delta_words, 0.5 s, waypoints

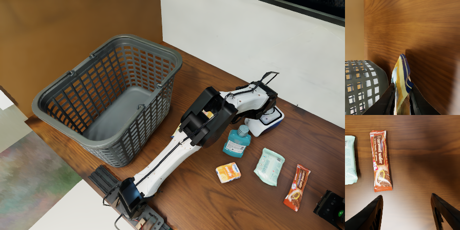R 430 597 125, 33 86 39, 76 0 -64, 56. L 172 644 521, -55 59 59, 53 79 -29, 17. Camera 727, 0 80 59, 100 0 0

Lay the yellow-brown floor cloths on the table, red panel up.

R right 0 tipaway 0 close 1 L right 8 down 1 near 3 tipaway 1 cw 1 tipleft 1 close 17
